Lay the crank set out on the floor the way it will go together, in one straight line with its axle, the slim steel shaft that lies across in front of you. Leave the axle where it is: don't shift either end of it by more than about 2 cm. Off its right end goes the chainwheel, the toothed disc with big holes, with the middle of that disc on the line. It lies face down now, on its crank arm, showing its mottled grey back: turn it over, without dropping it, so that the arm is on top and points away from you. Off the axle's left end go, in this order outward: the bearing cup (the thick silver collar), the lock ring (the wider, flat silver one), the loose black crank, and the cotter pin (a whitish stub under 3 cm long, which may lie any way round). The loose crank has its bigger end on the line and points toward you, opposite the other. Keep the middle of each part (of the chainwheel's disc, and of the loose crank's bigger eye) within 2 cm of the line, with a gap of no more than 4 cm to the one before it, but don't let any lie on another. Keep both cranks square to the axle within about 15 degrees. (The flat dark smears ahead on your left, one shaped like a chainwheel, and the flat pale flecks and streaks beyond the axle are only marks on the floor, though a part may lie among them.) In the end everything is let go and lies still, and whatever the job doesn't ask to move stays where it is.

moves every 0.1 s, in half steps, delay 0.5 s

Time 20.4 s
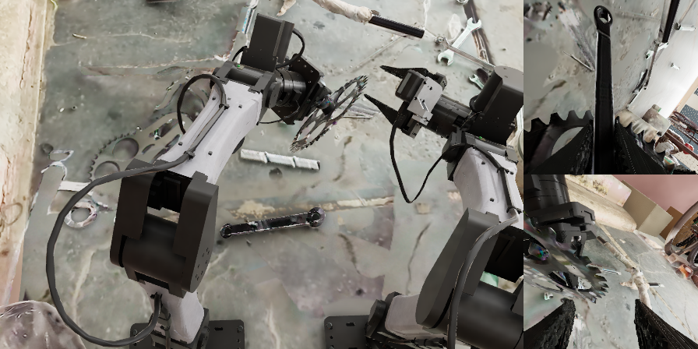C570 R547664348423514562552457574050 L531684352562572532554431549016

R598546488454548515500 L557502528583512555490
R569556491459538512500 L561508529583510551490
R549562495465530508500 L558524522572508544490
R545560497469526507500 L557532514563506535490
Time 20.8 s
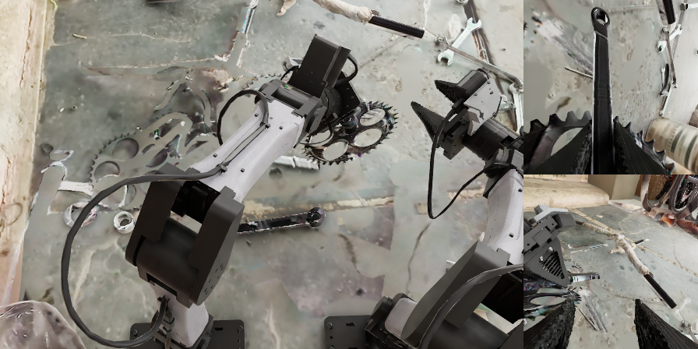C570 R572660343444522580579486559050 L543690347545577545581444515016

R542558498472524503500 L542530521550500523490
R542556498474524501500 L529524527543496513490
R544556499474522501500 L510510535536490506490
R542554498476522501500 L500500540532488501490
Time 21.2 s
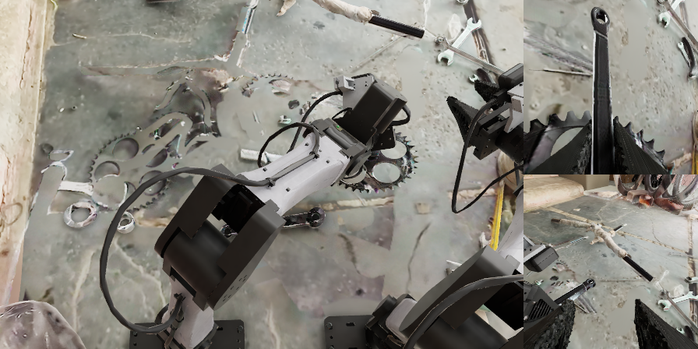C570 R577659342450525583585494553050 L555703342535574557593465488016

R538552500478520500500 L492484541528486501490
R532546503482516500500 L486488535524486503490
R524540503484512498500 L483488528522488504490
R516530502488508499500 L481488526520488504490
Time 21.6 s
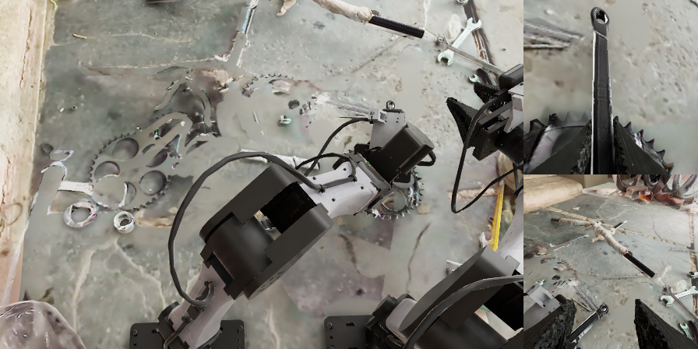C570 R578660342451526583586497552050 L561715339532573560595476479016

R508516501494504497500 L480488522517488506490
R504506500 L480488522515488506490
L480488522515488506490
L480488522515488506490
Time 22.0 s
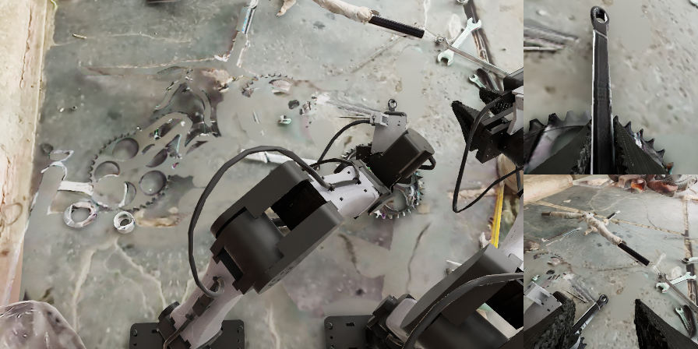C570 R581664342456532584589501546050 L563716341533570564594475479016

L480488520515490506490
L482488516514490505490
L488488515510492503490
L493488511506494503490
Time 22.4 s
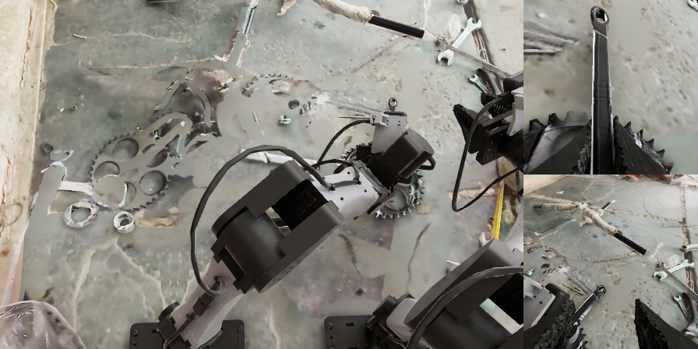C570 R583667342459535584590502544050 L563716342533569565594475479016

L497488508
L501490506
L502490504
L504490502
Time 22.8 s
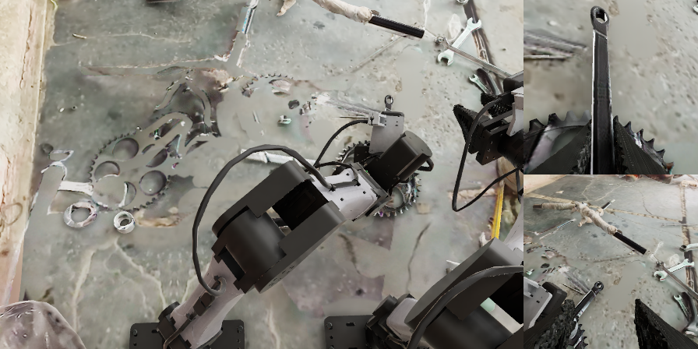C570 R583667342459535584590502544050 L560716343529566569596478481016

L504492502
L504492502
L504492502
L504492502
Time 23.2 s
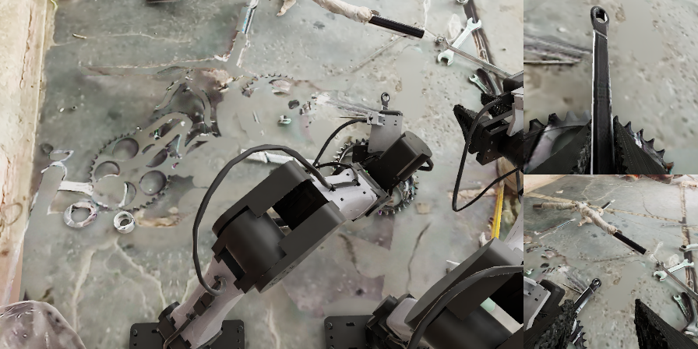C570 R583667342459535584590501544050 L560715344527566570596479482016

L504492502
L504492502
L504492502
L504492502
L504492502500500498523
L504492502502500498523
L502496500500500498519
L487520487495502506500
L486526482493502507500
L486526482493502507500
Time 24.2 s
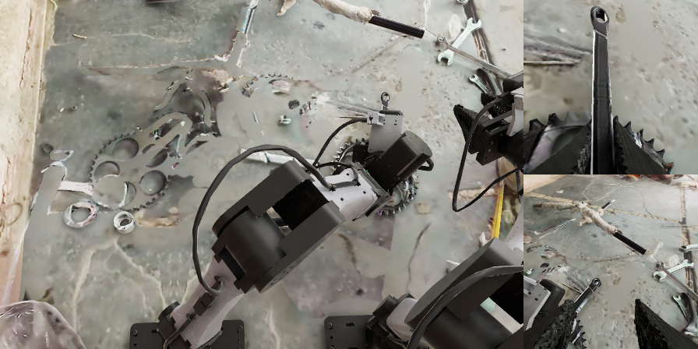C570 R583667342458535584590501544050 L561714345528564571596478482028

L476528477489502511500
L471526473484500514500
L459508466474492515500
L450496459467484513500
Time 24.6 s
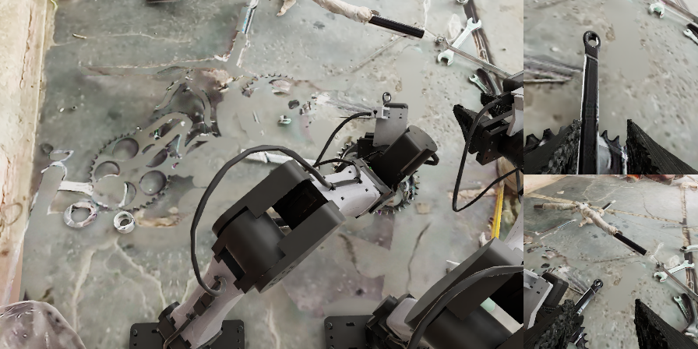C570 R582667342458535584590501544050 L562711346529562573595476482038

L440476456457472506500
L440460459452464499500
L416456455448458495500
L386464452444454494500
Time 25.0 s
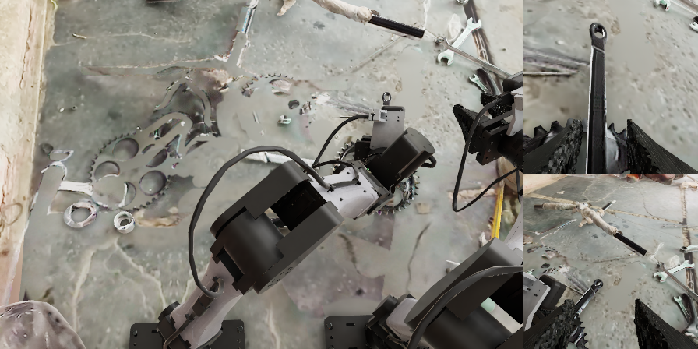C570 R582667342458535584590501544050 L560712344527565571596479483038

L347486444444454500500
L334500436443458502500
L327518423445464504508
L326534413443470506508
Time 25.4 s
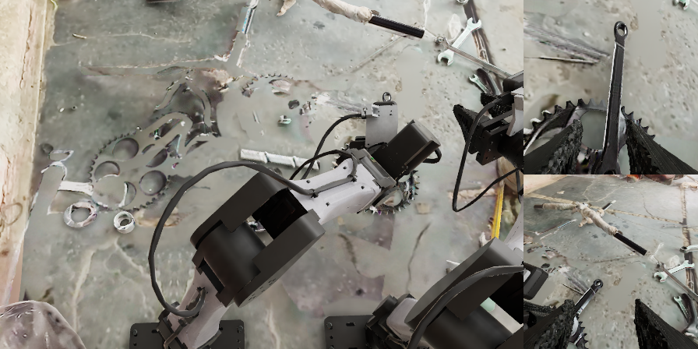C570 R582667342458535584590501544050 L554703340520575563597475499038

L331540410445476506508
L334538410447478504500
L337534408451482505506
L341532409453488503500
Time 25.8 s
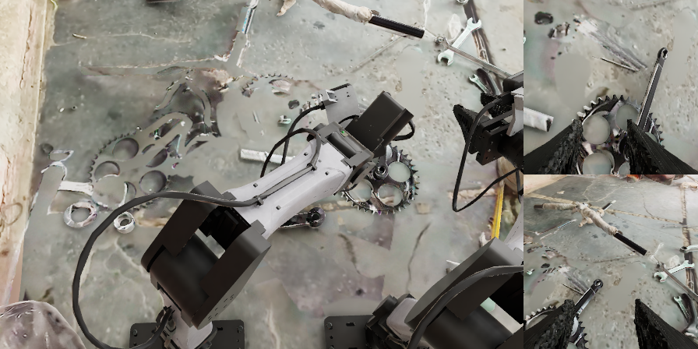C570 R582667342458535584590501544050 L529694335511585551592472528043

L345532409453492503506
L349534410454494501505
L351536408456494499506
L355536406456496497500
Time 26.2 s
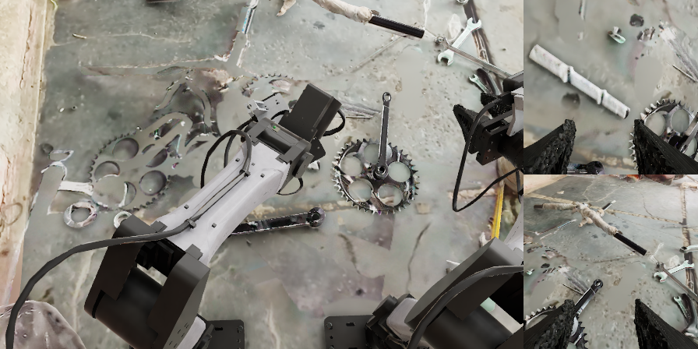C570 R582666342458535584590501544050 L502694328504592538585477547051

L359536407458496496506
L365534411458494494505
L371538412459490492507
L378542415459486488505
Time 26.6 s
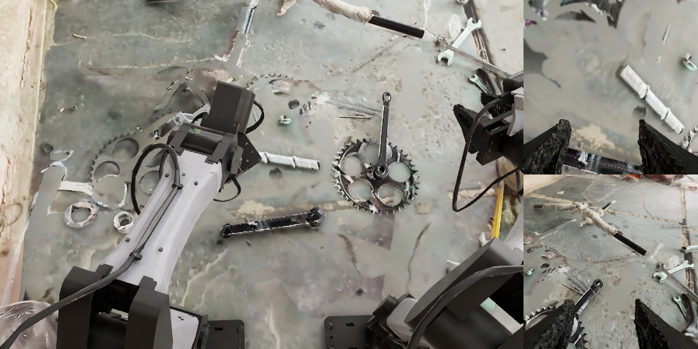C570 R583666342458535584590501544050 L477695322500595530579482558058

L401548427461486484505
L421544443466486482500
L458536459472492481500
L485534466476496481500
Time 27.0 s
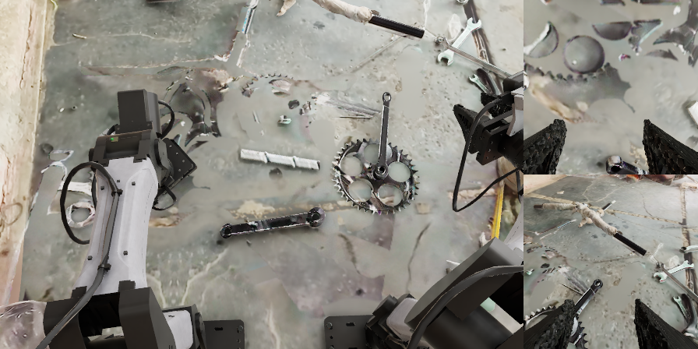C570 R583666342458535584590501544050 L449697314494598520571490570066

L507526471478500482500
L515520473482500484500
L517516476484500484500
L517514476484500484500
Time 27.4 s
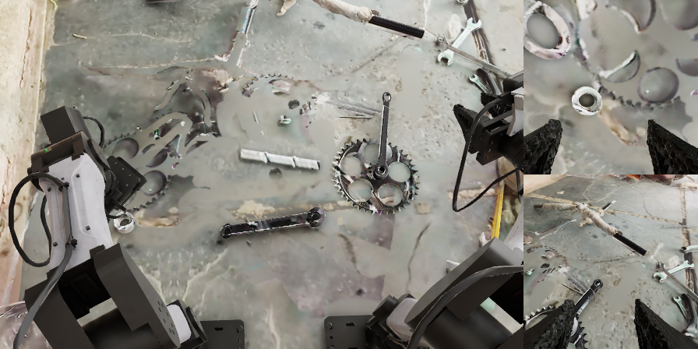C570 R583666342458535584590501544050 L431702307494599508561497579070

L517514476484500484500
L517514476484500484500
L517512476485500486500
L518508480489500489500
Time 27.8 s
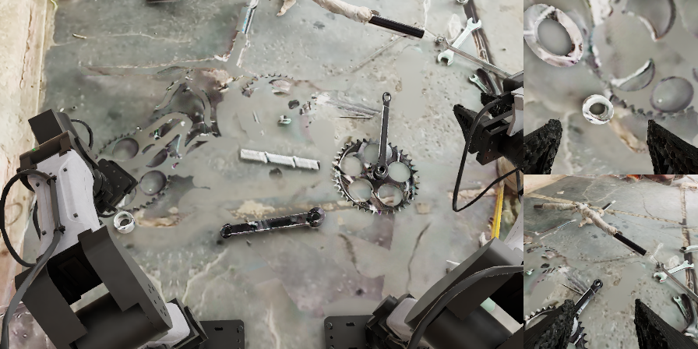C570 R583666342458535584590501544050 L430704306495600506561498579070

L516502486493500491500
L509502491494500495500
L504502496
hold
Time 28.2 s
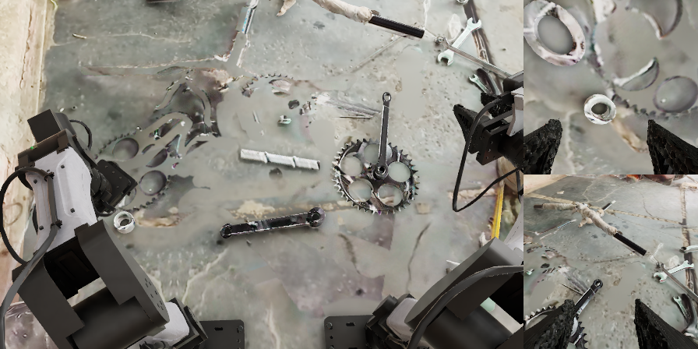C570 R583666342458535584590501544050 L431705305499600501561500579070

hold
hold
hold
L493506511506500505500
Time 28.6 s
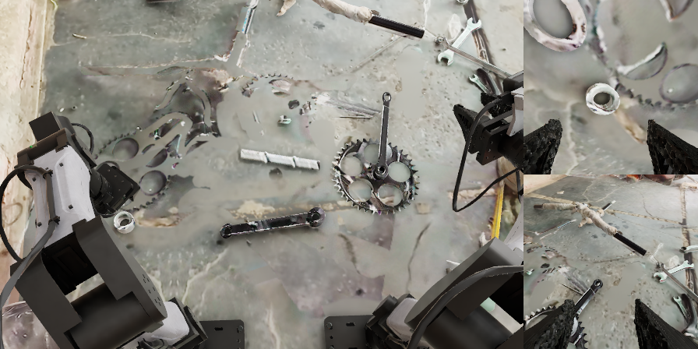C570 R583666342458535584590501544050 L432705303502600499561500579070

L486514521509498507500
L488534517509498507500
L491552511508498505500
L498562500502498502500
L498562498
L498550500502498502500
L498544500
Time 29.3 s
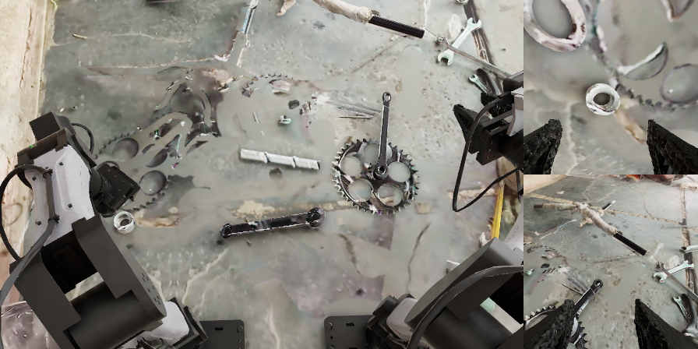C570 R583666342458535584590501544050 L431707304501600500561499579070

L498534500502498502500
L498528498
L498520498
L498516498
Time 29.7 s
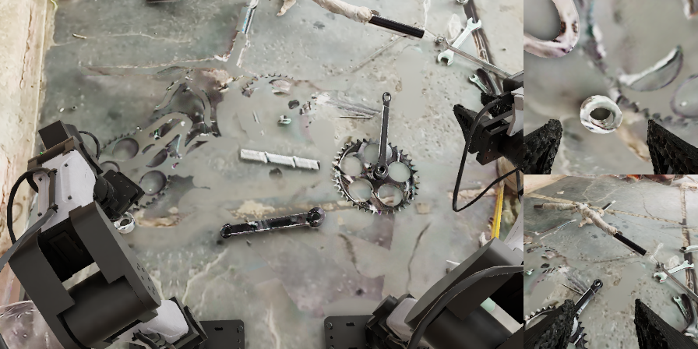C570 R583666342458535584590501544050 L432715303502600498561500579070

L498514498
L498514498
L498514496
L498510496
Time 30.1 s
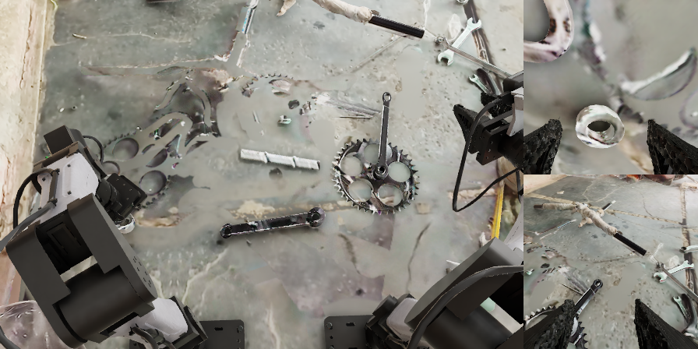C570 R583666342458535584590501544050 L432717303502600498561500579070

L498506500
L496502502
hold
hold
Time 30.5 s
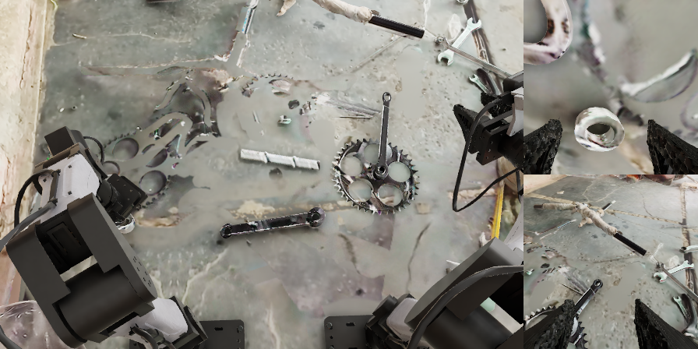C570 R583666342458535584590501544050 L433718303502600499561500579070

L500502496
hold
hold
hold
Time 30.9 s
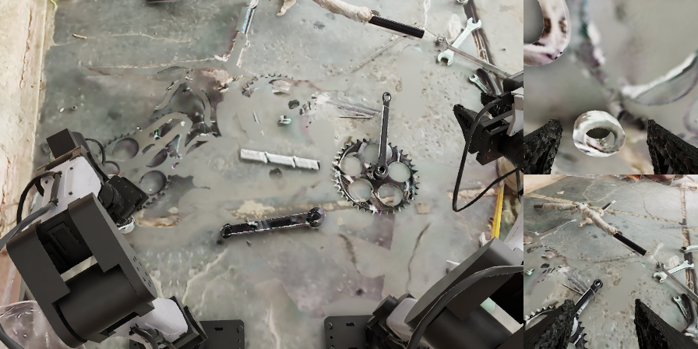C570 R583666342458535584590501544050 L432718303501600500561499579070

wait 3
L500500498498502500460
L500500498498502500460
L502500498500502500460
L502500498500502500463
L502500498500502500463
L502500498500502500463
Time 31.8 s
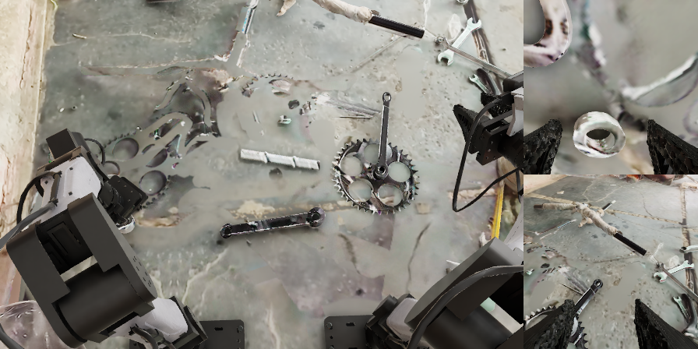C570 R583667342458535584590501544050 L432719303501600499561500580051

hold
hold
hold
hold
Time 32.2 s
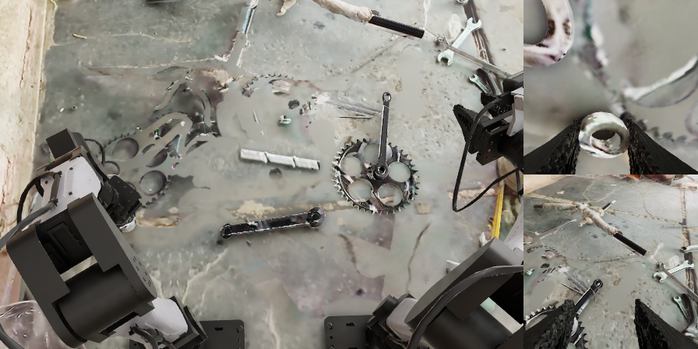C570 R583667342458535584590501544050 L432719303501600499561500580038

L512488481490500495490
L524476464483498488490
L523442468485486490490
L520408480489474493490
L530380537502466504490
L547366589513466511490
L591396614513472509490
L617428615508472505490
L627464610502472500490
